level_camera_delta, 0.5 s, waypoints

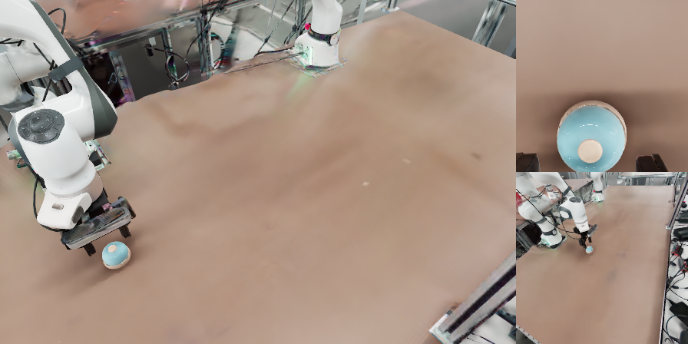R -349 734 460, 0 100 1, -82 0 -58, 62. Camera 796, 0 73 68, 100 0 0

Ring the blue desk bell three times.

R500497501500500500501
